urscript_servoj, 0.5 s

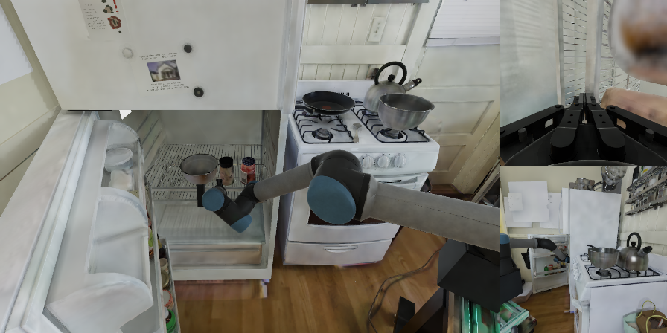R joints -173 4 36 -162 -135 -41, 900 73 -214, 46 -65 -60, 34 -49 80, 1. Camera 316 696 553, 45 -67 -59, -83 -56 0
servoj([-3.0158, 0.0744, 0.6302, -2.8348, -2.3542, -0.7213])
rq_move(251)

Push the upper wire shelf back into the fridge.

servoj([-3.0643, 0.1348, 0.4982, -2.7967, -2.3299, -0.7729])
rq_move(252)
